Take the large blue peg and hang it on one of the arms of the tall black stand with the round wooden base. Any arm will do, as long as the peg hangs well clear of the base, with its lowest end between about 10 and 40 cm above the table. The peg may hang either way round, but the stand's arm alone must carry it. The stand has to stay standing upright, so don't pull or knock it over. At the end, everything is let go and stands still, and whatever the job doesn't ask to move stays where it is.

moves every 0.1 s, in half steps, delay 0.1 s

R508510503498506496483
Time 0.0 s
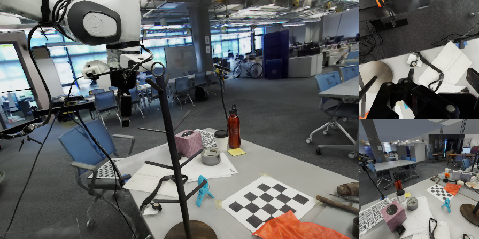C517 R447541391474596512467480592087e379456300

R517518507495512492483
R533536513491524483485
R548552518486534477500
R554562520484540471500
R558568521482544471500
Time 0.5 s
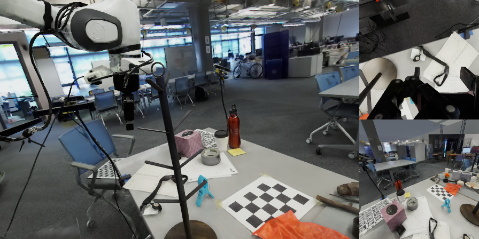C517 R451546393483598510476486596070e380456302

R562568521484544471500
R564566521483546469500
R566566521483546469500
R564564521483546469500
R564564523486546471500
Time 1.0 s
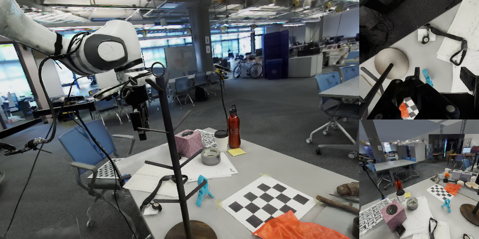C517 R462559397505600499504501600070e386457309

R566564525486546471500
R569562529486546471500
R571560532486546471500
R571560536488546471500
R572562540488544471500
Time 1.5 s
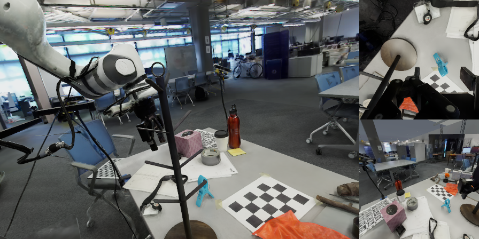C517 R471570398520597486529508596070e395459317

R570562540486544471500
R567562539484546471500
R565560537484548471500
R567560537483548469500
R569560534481546469500
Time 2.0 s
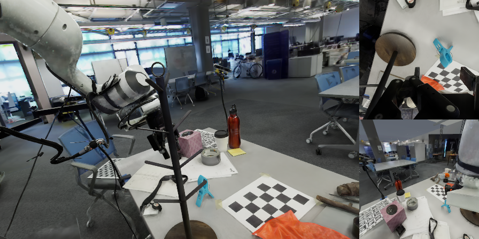C517 R483584403533589469557507582070e409468331

R567556533482544471500
R555542530486534477500
R550534528488530479500
R544524522490526481500
R540518519491524483500
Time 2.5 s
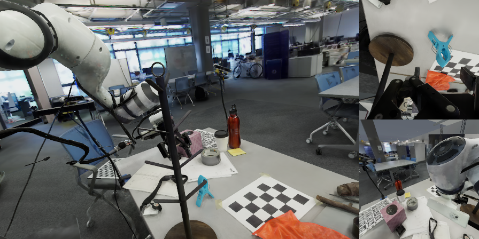C517 R491594406536582455573505568070e417479343

R536514517491520485500
R529512516491518487500
R523506514493512489500
R521504512493512489500
R521502510493512489500
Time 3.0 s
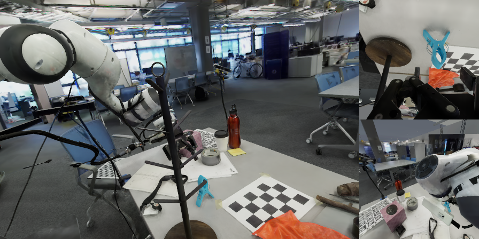C517 R495597408536578450579503561070e420486349

R521504510493512489500
R521506510493512489500
R517502509493510491500
R515498509495508492500
R511494507496504494500
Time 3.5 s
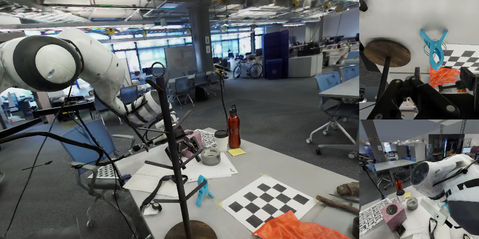C517 R497599409536576446582501557070e421490352

R508490505498504496500
R508490503498504496500
R506490502496502496500
R504494504
R502498504
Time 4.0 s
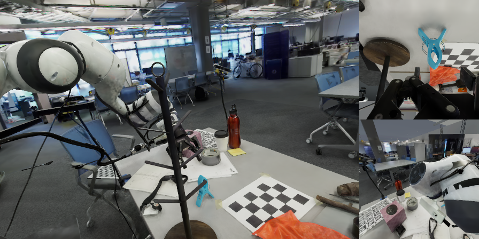C517 R498598409537575445583501556070e421491353

hold
hold
hold
hold
hold
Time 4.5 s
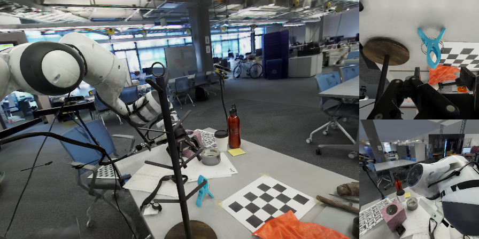C517 R498598409537574444583501556070e421493354

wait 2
R503510490502500500492
R508522479502500500492
R519544464502498500488
R526566450504498500495
R523562458504496502495
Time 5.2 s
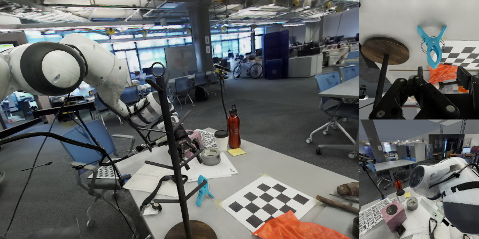C517 R500601406538573443583500556056e422493354

R521558460504498502500
R517550466506498502500
R512540475506498502500
R508534479506498502500
R505524488506498502494
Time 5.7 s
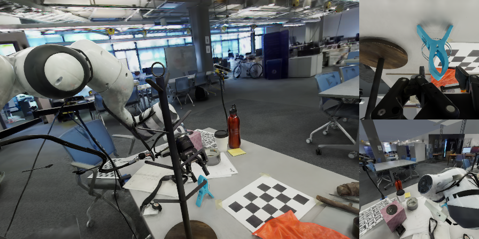C517 R505610400538573443583501556055e424495354

R502518494506498502494
R498512496506498502500
R498510498506496502500
R498510498506496502500
R496510498506498502500
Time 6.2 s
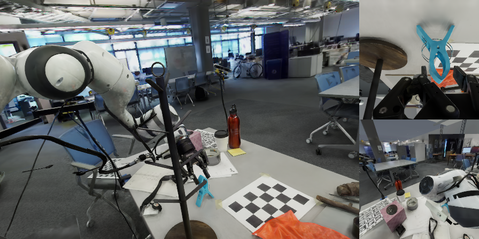C517 R505611399538573443583500556049e425495354

R496508494
R496502494
R496496496
R496492498
R496490500500500500460
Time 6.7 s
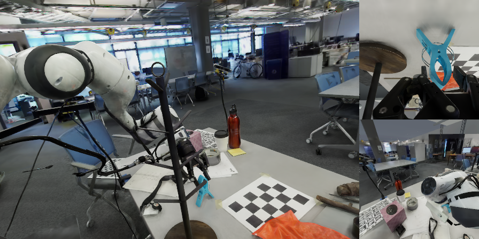C517 R505613399538574445582500557049e425495353

R496494500500500500460
R498498500500500502460
R498500498500500502463
R500502498500500502467
R500502498500500500467
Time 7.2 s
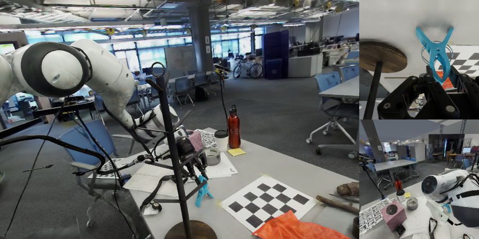C517 R505612399538575445582500557032e425494352

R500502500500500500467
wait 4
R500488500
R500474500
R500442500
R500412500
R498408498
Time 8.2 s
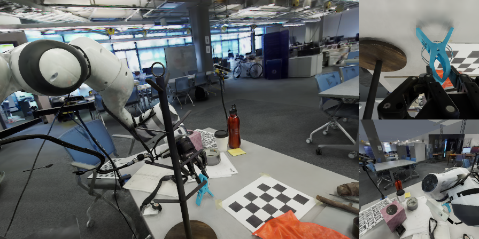C517 R506607400539575447582498557032e424492351

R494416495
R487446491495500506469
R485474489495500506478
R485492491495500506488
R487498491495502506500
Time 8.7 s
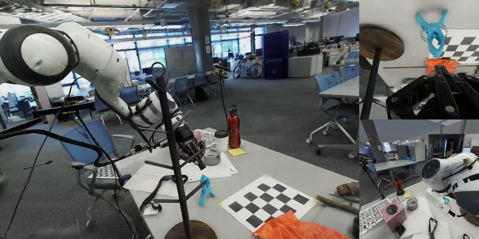C517 R506597400540575447582496557002e422487348

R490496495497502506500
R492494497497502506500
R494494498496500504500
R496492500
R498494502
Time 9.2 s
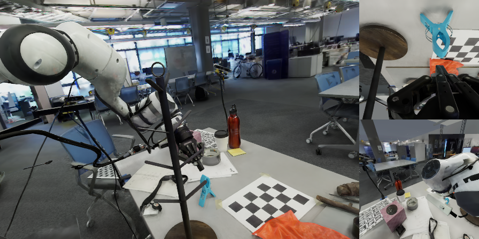C517 R505597398538575446582499557000e422487348

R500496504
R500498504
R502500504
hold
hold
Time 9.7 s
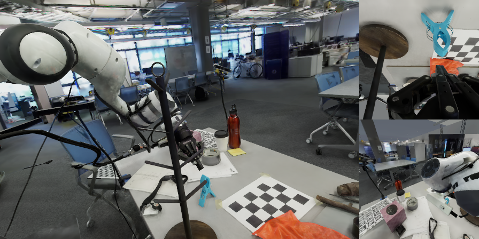C517 R504596399538575446582500557000e421486348

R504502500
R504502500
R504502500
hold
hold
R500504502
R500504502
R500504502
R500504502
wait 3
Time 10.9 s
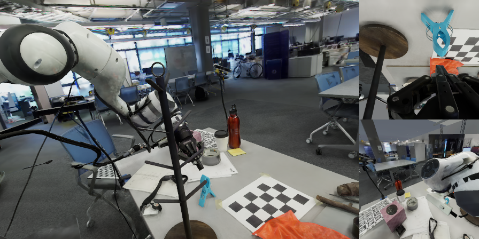C517 R504597399538574445582500557000e421487349

hold
hold
R502502500500498500540
R504506500500498500540
R506510502500494502540
R510514503500492502540
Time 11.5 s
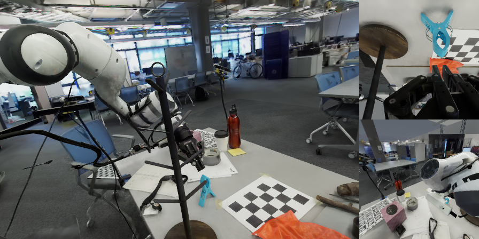C517 R505597399538574445582500557016e421487349

R512518505500488500540
R517522507502486500531
R519528507502484498518
R518534505502484498508
R514542501500486498500
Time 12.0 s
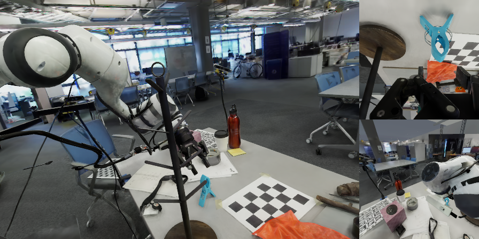C517 R506601400540575447579501561058e422489350

R510546499500490498500
R508540499502492498500
R506536500502492498500
R506528502502494496500
R506524502504496496500
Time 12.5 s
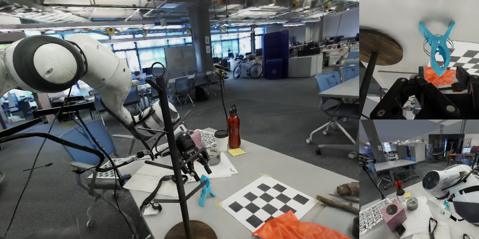C517 R507608399541575447577503564058e424491351

R506522503504496496500
R506516503504496496500
R506516503504496496500
R506518503503498494500
R506516503503498494500
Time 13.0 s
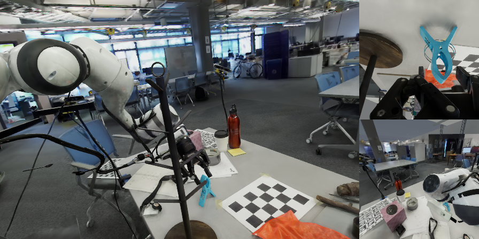C517 R507611399540575448577504564058e425493352

R506512505503498494492
R506508505503498494492
R507504507503498494494
R509504507505498494500
R509504507505498494500
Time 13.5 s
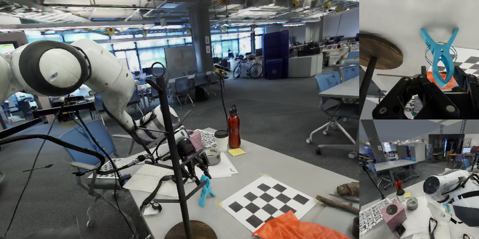C517 R507612399541575448576503564050e425493352

R506504503503498494500
hold
R498502498
R496500496
R496500496
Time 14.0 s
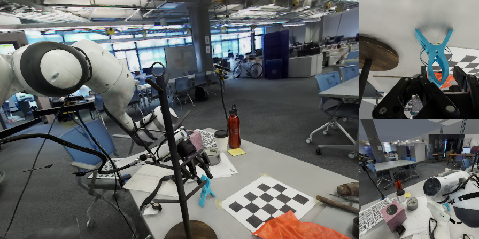C517 R508613400543574449576500565050e425494352

R496498496500500502460
R496496496500500502460
R498496496500500502460
R498496496500500502463
R498496496500500502467
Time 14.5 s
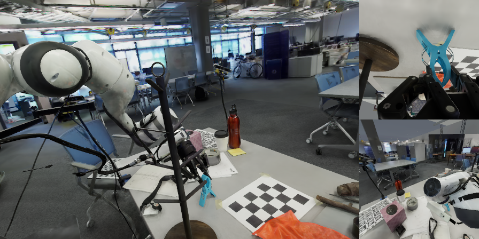C517 R508613400543574449576500565033e425494352

R498496496500500502467
R498496496500500502467
R498496498
R498496498
hold
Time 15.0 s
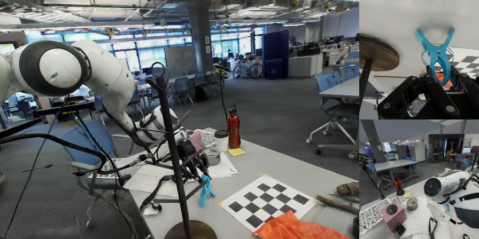C517 R508613400543574449576500565033e425493352

hold
hold
hold
hold
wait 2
R500486502
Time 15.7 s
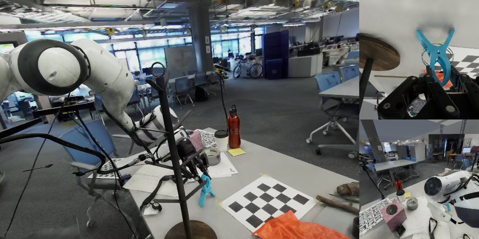C517 R507612399543575449576501565033e424492352

R500472502
R500440502
R500412500
R496412496
R493422491
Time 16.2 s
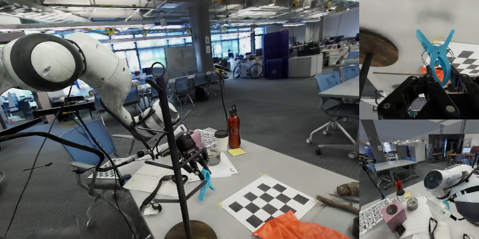C517 R509603401543576451575499566033e423489350

R489452489
R489476489
R489492489
R491498491494502500490
R491498493
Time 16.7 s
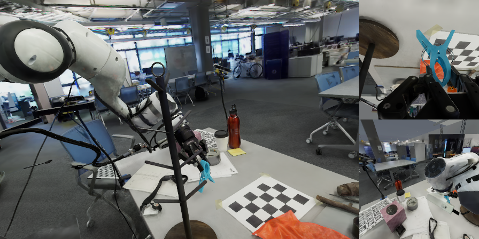C517 R508598400543576451575499566033e421486348

R494496495
R496496496
R498496498
hold
R502498502
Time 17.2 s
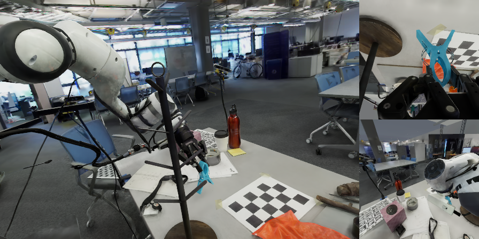C517 R507598399542575449576501565033e421486348

R504498504
R504498504
R504498504
R504498504
hold
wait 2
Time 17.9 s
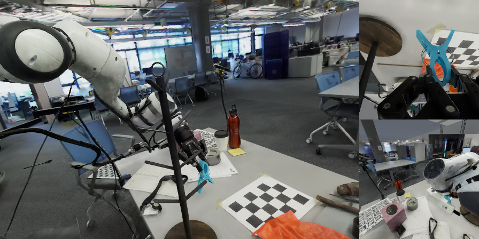C517 R507597400543575449576501565033e420484347

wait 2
R490494497500498500490
R479486492500494500490
R448462480502488502490
R419438464502482502490
R392414451502476504490
R375402442504470506490
R380414436507468507490
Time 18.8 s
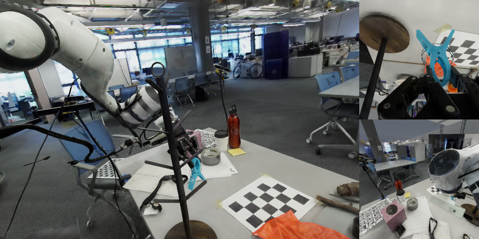C517 R496588397545576452571503571033e413476340

R390430431509468507490
R398448428509468507490
R423468442509476507490
R425476442509474509490
R423478442509470511490
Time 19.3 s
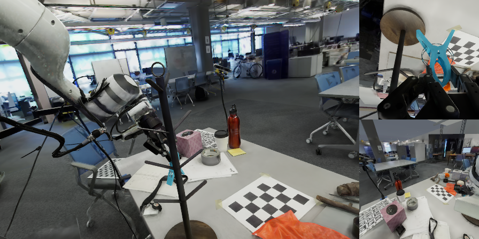C517 R481576389550578461558503581033e399462324

R417478439509466513490
R412472431509464513490
R412466425511462513490
R418466426511462513490
R421452416513458515490
